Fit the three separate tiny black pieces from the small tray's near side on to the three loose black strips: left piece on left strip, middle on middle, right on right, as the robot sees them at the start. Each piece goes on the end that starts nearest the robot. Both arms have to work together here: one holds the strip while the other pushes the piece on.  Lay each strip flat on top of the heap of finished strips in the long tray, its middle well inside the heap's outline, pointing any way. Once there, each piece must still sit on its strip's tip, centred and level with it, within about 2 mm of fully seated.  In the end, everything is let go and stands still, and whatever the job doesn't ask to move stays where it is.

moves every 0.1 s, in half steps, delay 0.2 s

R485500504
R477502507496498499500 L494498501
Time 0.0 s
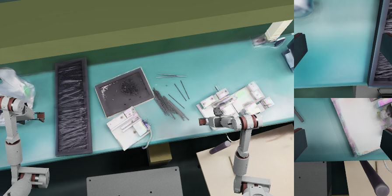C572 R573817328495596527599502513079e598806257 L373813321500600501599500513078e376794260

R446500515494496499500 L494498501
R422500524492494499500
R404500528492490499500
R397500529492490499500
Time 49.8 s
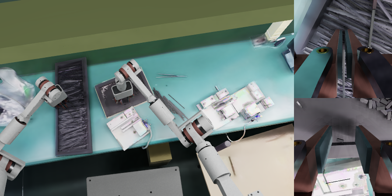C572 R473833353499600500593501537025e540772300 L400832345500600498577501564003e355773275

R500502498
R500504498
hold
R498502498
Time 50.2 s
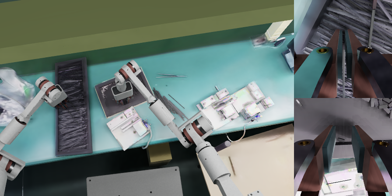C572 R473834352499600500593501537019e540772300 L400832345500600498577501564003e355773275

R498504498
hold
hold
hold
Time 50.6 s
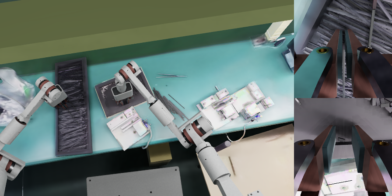C572 R473834352499600500593501537019e540772299 L400832345500600498577501564003e355773275

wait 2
R498502498
R498504498
hold
R500502498
R498504498
hold
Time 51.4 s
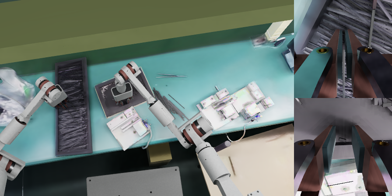C572 R473835352499600500593501537019e540773299 L400832345500600498577501564003e355773275

R500502500
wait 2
R500498500
R502496500
hold
R500502498 L500500500500500500508
L500500500500500500508
R500502500500500500489 L500500500500500500506
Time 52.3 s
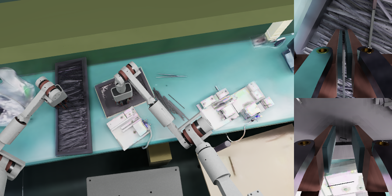C572 R472835352499600500593500537019e540773299 L400832345500600498577501564005e355773275

R502500500500500500489
R502498500500500500492
hold
hold
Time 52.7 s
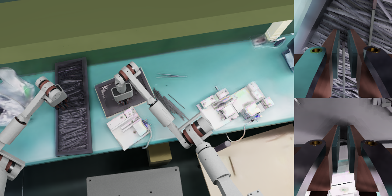C572 R473835352500600501593500537008e540773299 L400832345500600498577501564009e355773275

hold
L500496500
L500490500
L500480500
L500472500
R498498502 L514470498502492500500
R498492504 L527474493502488500500
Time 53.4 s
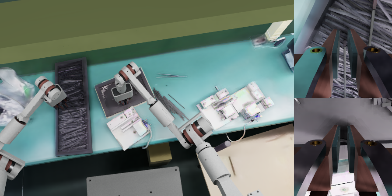C572 R473835352500600501593500537008e540773299 L400829345499600498577502564009e356773276

R495488507500514500500 L546480488500482498514
R492484513500526500500 L559484481500476498514
R488490517500534500500 L567486478500474500510
R486498516500538500500 L569486479500474500500
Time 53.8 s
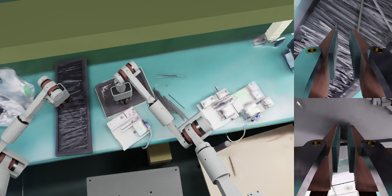C572 R472833353499600500596500527008e539771299 L409824343500600499567501574021e361774277

R491506509500524500500 L567488480500476498500
R496510503500510500500 L561492482500478498500e558522501
R498508502 L546494486500484500500e548518500
R500506500 L534496490500490500500
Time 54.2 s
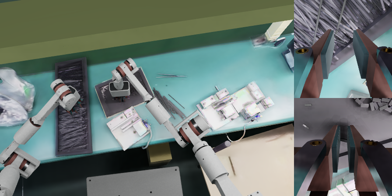C572 R470834355499600500600501508008e536769300 L422822338500600499552501586022e370777278

L515498496
L504500499
hold
hold
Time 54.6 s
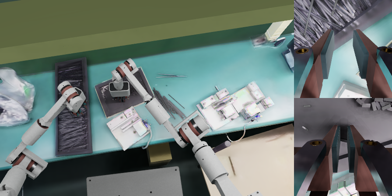C572 R470835355499600500600501508008e536769300 L426821337500600499548501588022e375779278

R500500500500500500509
R500500500500500500509
R500500500500500500506
hold
hold
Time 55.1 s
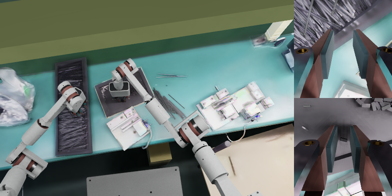C572 R470835355499600500600501508015e536769300 L426821337500600499548501588022e375779278

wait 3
R500494500
R500490500
R502482500500498500500 L512502504500496500500
R506474501 L521504509
R534470502500490500500 L538506517500494500500
R556472503500480500500 L552508523500490500500
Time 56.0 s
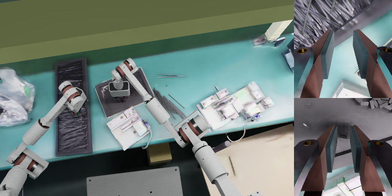C572 R470832355500600500600500509015e538770300 L428822338500600499546501589022e378779279

R590480506502472500500 L567508527500488500500
R608482506502466500500 L573510532500486500500
R620492507500466500500 L578510534500486500500
R620498505500464500500 L581512533500486500500
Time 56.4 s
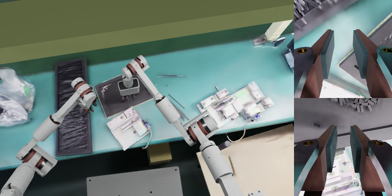C572 R486826355499600500595501530015e550774302 L441824343500600499537501593022e389776283

R622506506500464498508e588536489 L579512532500486500500
R622512506500464498508e587534485 L577510532500488500500
R619514503500466500506 L563512524500490500500
R623512504500466500500 L550514517500492500500e530468518
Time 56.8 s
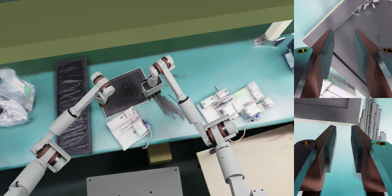C572 R511826356500600500583500556022e569781301 L457827351500600499527501596022e402771287

R600516503500472500500 L535516511e514474516
R580520504500478500500 L521516509500498500500
R548524502500488500500 L516516502
R520526501 L512516498
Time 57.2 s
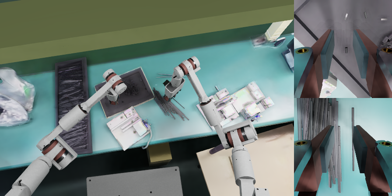C572 R532830357499600500568500573022e585784299 L465831353500600499523501597022e408767289

R506522499 L506512497
R502514498 L504508499e493492507
R500506500e491506495 L502504500e491490509
Re490504497
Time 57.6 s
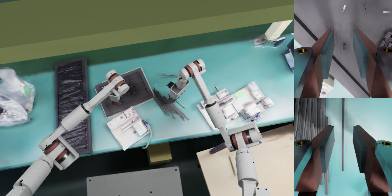C572 R535833357499600500567500574022e589786297 L468833353501600499523501597022e409766289

hold
hold
hold
R498502500500500500492 L500502500500494500492
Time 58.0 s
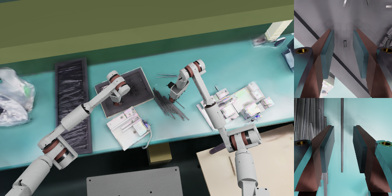C572 R535834357499600501567500574022e589786296 L468833353501600499523501597022e409766290

R496504498500500500492 L500504502500490500492
R498504498500500500493 L500506502500490500493
R500506500 L500506502500490500500
R500506500
R500506500
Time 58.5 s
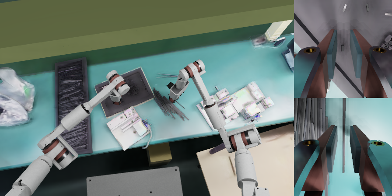C572 R535835357499600500567500574015e588787296 L467834354500600499515501599015e409766290

R500504500
Le493494505
Le495494505
hold
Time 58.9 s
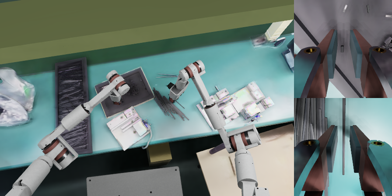C572 R535835357499600500567500574015e588787296 L468834353501600499515501599015e409766290

hold
hold
hold
R502502502 L500500498
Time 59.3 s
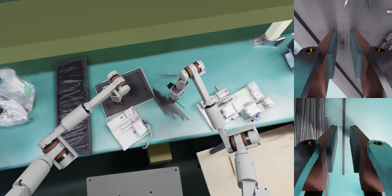C572 R535835357499600500568500574015e588787296 L467834354501600499515501599015e409766290

L502502498500502500500
R504502502 L502502498
R504502502 L502502498500504500500
R502506500 L504502499
R500508500 L502504498
R500504500 L502504498
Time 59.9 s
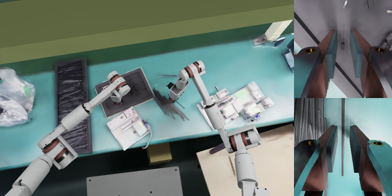C572 R535836357499600501567500574015e588787296 L468834354500600499517501599015e409765290

L502504498
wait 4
L500500500
L500498500
R502500500500500500491 L500498500500502500492
R502502500500500500491 L500500500500502500492
L500500498500500500495
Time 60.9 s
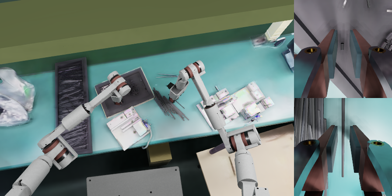C572 R534836357499600500567501574010e588787296 L468835354500600500517500598011e409765290

hold
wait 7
R500496500 L500496500
R500492500 L500492500
R500482500500502500500 L502480500
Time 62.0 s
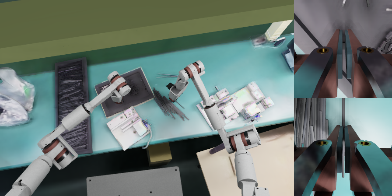C572 R534836357499600500567501574002e588787296 L468834353500600499517500598003e409765290

R500474500500504500500 L504470501
R497476496500520502500 L512472498500500498500
R495480491502534502500 L519478494502502496500
R492484483503550504500 L521480493502502496500
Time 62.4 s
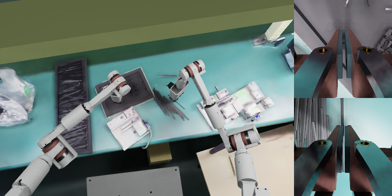C572 R535832357499600500573501569002e588787296 L468831353500600499517501599003e409765291

R489488476503562506500 L519480490502500496500
R489492474503566506500 L526482489503502494500
R489492476503566506500 L532484486503502492500
R487492476505566507500 L534486486503502492500
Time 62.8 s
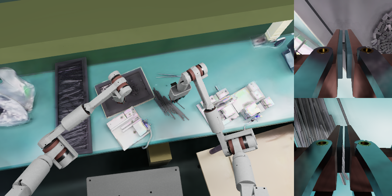C572 R534829353497600504595502530002e584791291 L473826351504600501518498598003e409765290

R487492474505566505500 L534486484503502492500
R489492474505566505500 L534494484503502492500
R487492474506566503500 L536502484503502492500e499510494
R487492474506566501500e447522457 L537506483503502492500e499512492
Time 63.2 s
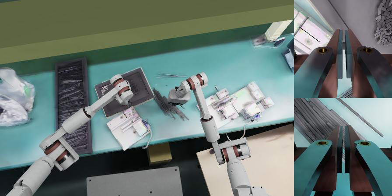C572 R532827348496599510598506479002e577797283 L480824347510599503519495598003e410767289

R487492474508564501500 L535506482503504492500
R487492474508566501500 L535508482503504492500
R487492474506566501500 L534510484503502492500
R487490474506566501500 L535512482503502492500
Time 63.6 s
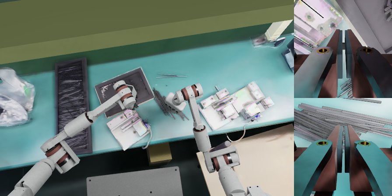C572 R530826343503599516575508434002e567800275 L488825344516599505521492597003e411770287

R487492474506566499500 L535512482503504492500
R487492474506566497500 L528510487503502494500
R487490474504566497500 L521508491502502496500
R485492476504562497500 L519508490501502496500
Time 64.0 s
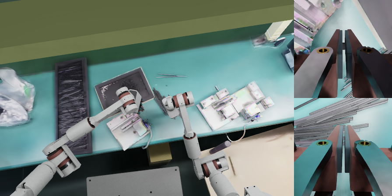C572 R529824338513598517532512406002e556801270 L495827341521598507522489597003e412773284

R484496480502558496500 L521508491
R481504488501546496500e475488507 L517506494
R481510493500534498500e488490513 L512502498
R488508500500520498500 L508500499
